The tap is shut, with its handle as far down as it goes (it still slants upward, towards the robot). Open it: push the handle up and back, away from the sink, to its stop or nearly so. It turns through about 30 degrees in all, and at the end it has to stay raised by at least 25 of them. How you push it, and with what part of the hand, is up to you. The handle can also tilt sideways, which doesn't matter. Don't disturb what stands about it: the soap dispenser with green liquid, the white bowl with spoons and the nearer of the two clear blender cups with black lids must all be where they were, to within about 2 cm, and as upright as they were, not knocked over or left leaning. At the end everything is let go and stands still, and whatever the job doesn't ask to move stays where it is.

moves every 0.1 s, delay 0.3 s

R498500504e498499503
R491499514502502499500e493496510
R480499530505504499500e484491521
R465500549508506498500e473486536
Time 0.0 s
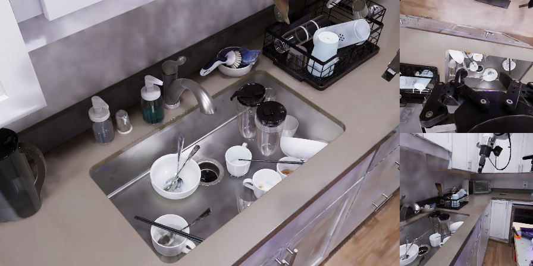C548 R609661441479597513438497422087e663583320

R448502565510508498500e459483552
R431506578512509498500e445482566
R414512585513509499500e433486577
R397520586514508501500e424493583
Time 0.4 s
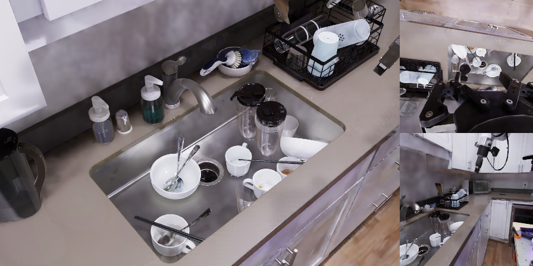C548 R603660450479595522434503425087e659581326

R421518564509505501500e440498565
R413523560509504504500e438506564
R403526556510504507500e435514563
R384532551512504512500e430523565
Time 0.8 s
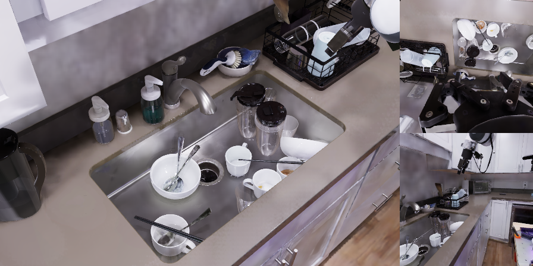C548 R581663469480591536430512430087e646578340

R410527537508503510500e445521550
R407537531507502511500e442528550
R405540525506501513500e441534547
R398542518506501515500e440540545
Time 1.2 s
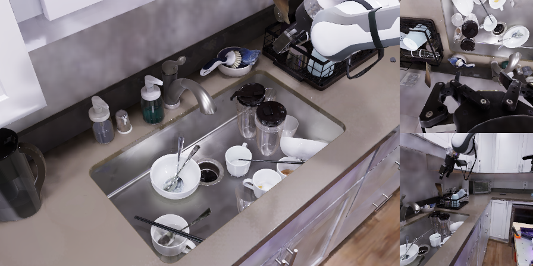C548 R553671482475585547427515433087e628581357

R398546509504501516500e441544541
R408545503503501516500e447544536
R427537502502501513500e458539528
R451523504501501510500e471529519
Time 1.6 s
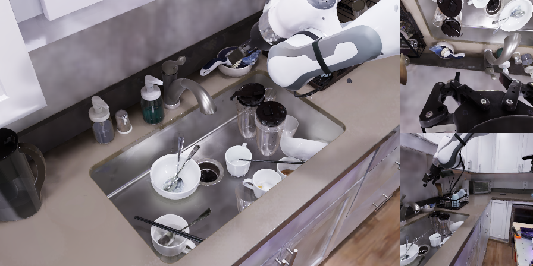C548 R522685485463577552426510434087e611591370

R472509507501501506500e484517511
R486497508501501504500
R493492507500501503500
R495492505500502503500
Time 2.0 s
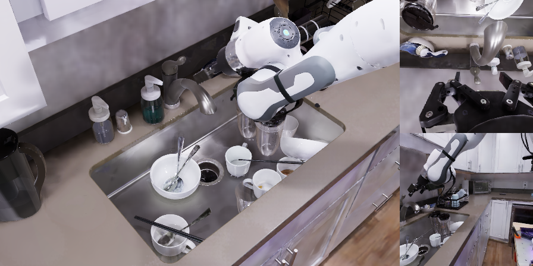C548 R504697484455572553426503433087e600600377

R496494504
R496495503
R497496503
R497498501
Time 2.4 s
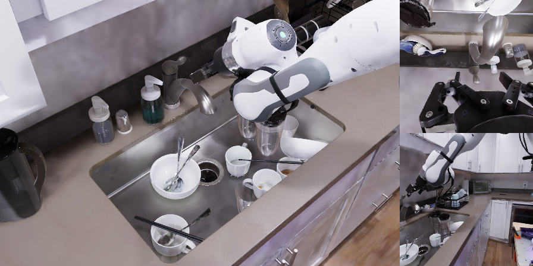C548 R503696485455571554425503433087e599601378

R498500500
R498501500
R498501500
hold
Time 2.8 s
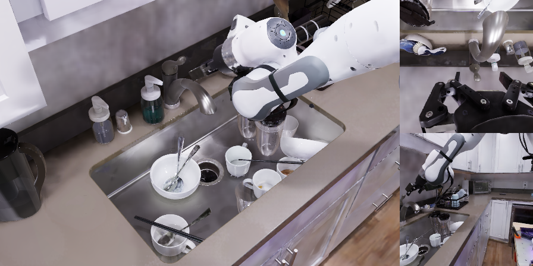C548 R503694486454571554424501434087e599601378

hold
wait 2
R495505504500500500460
R491509508500500500460
R485513513500500500460
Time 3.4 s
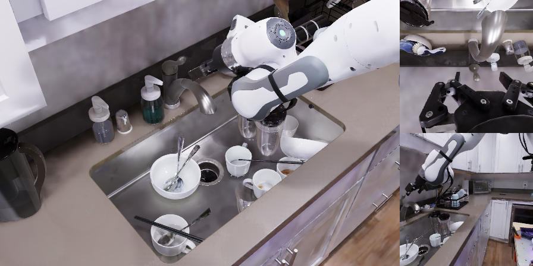C548 R503695485454571554424501434087e599601378

R481516517500500499460
R478517521500500499460
R477518522500500499462
R477515523500500500474
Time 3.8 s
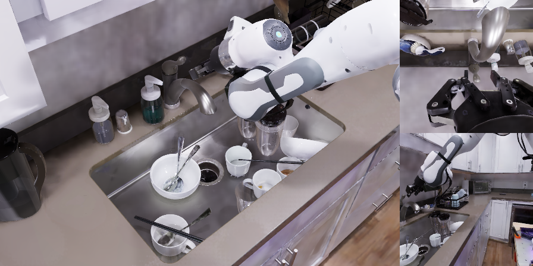C548 R500697488454570554425501434046e596605380

R478512522500500500490
R481507522
R484502522
R486496522
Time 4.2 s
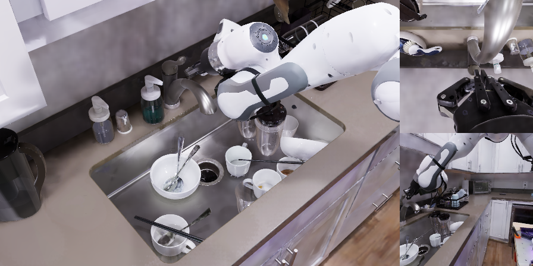C548 R494702493454570554425501434008e592612384

R488492522
R489490521
R489488521
R487484523
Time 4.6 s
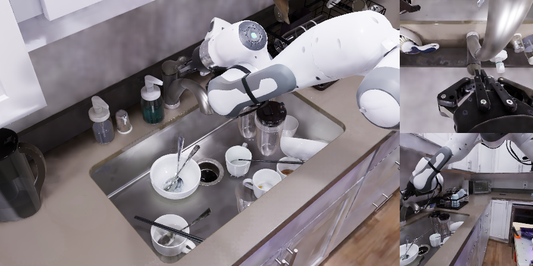C548 R489703498454571554424501435008e589618387

R486482524
R486482524
R486483523
R485485522
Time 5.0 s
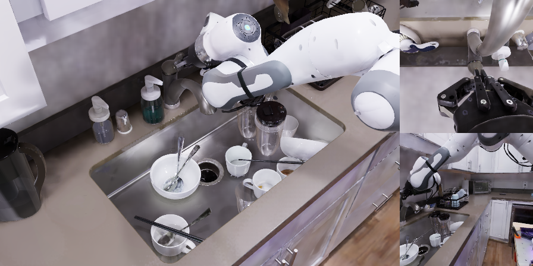C548 R487702502455572553424501435008e589621389

R485486520
R486488518
R486490516
R489491512
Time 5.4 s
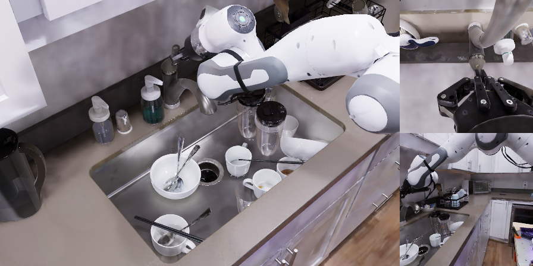C548 R485700506456572553423501436008e588624390

R490490510
R499486500503498501540
R508482490503498501540
R519470477503498501540
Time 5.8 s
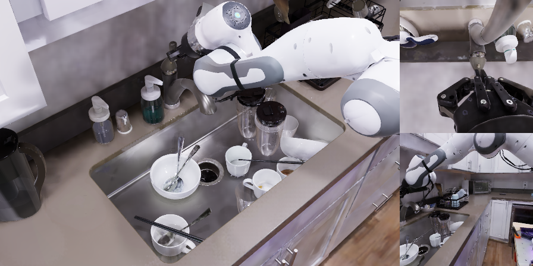C548 R483701508456573553423501436008e587627391

R532463463501498500540
R542454452499498498540
R548446445498498497539
R541458452498498496527
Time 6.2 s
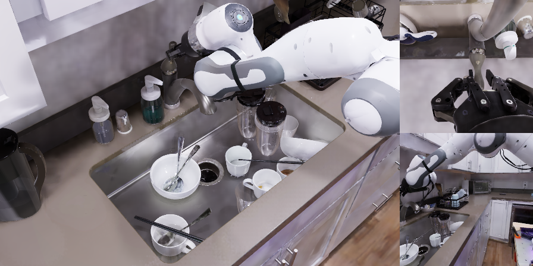C548 R483698508454569555424500436041e588625390

R532474462499498496514
R523491473499498496500
R517501483500498496500
R513503489500498496500
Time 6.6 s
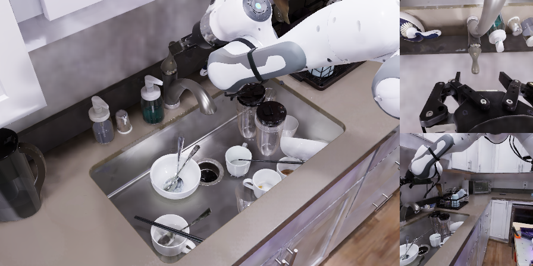C548 R490684499453569555423499436086e594610384

R511501492501498496500
R510497493501499497500
R508495495
R506495496
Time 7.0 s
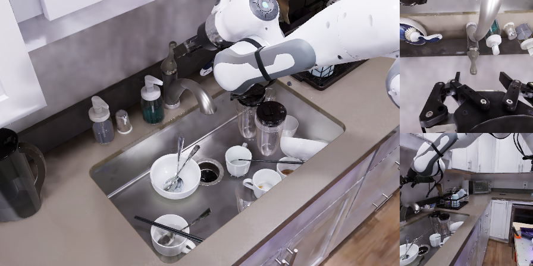C548 R493684495453570554424499435087e597605381

R503497497
hold
R500502501
R499503502
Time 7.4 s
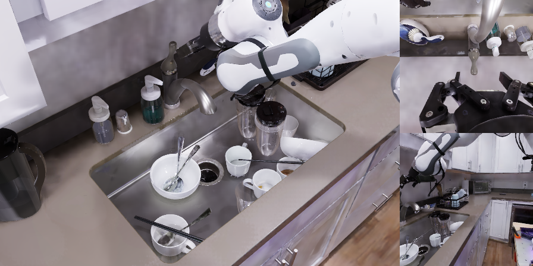C548 R495683493454570554424501435087e598603380

R498502502
R498501502
R498501502
R498501503
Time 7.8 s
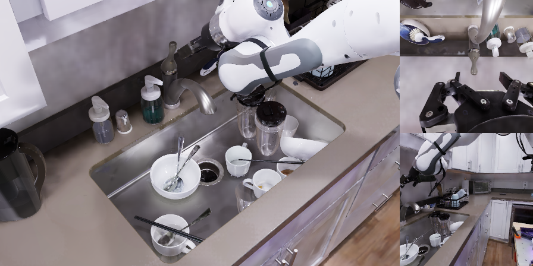C548 R496683493454571554425502434087e598603379

R498501503
R498501502
R498501503
R498501503
R498501503
R498501503
R498501503
R498501502
R498501502
hold
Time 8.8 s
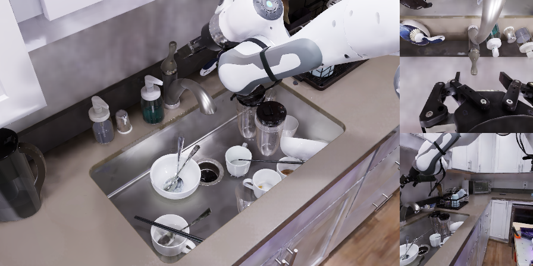C548 R496683493455571554424501435087e598603379

hold
hold
hold
hold
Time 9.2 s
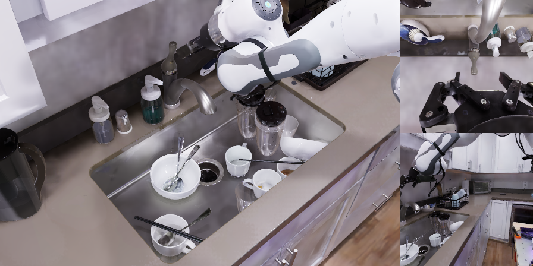C548 R495683493454571554424501435087e597603379

hold
hold
hold
hold
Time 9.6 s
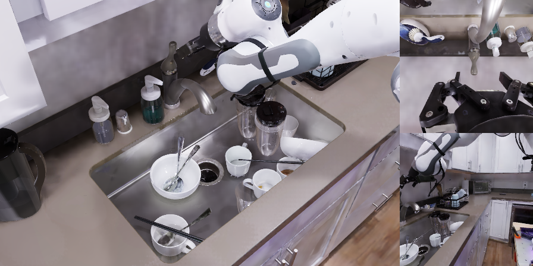C548 R495683493454571554424501435087e597603380

hold
hold
hold
hold
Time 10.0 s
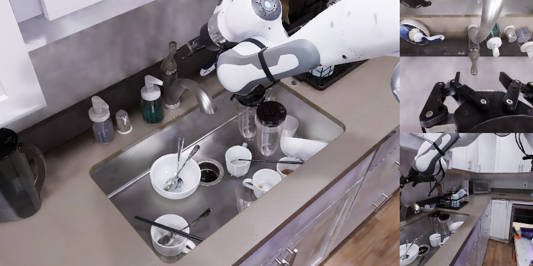C548 R495683493454571554424501435087e597603380

hold
hold
hold
hold
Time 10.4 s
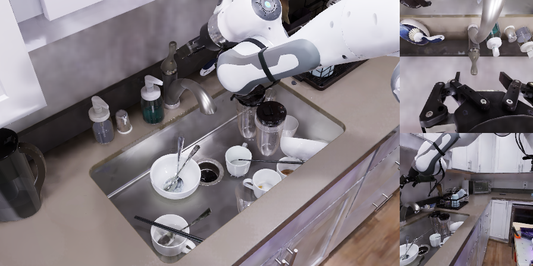C548 R495683493454571554424501435087e597603380

done
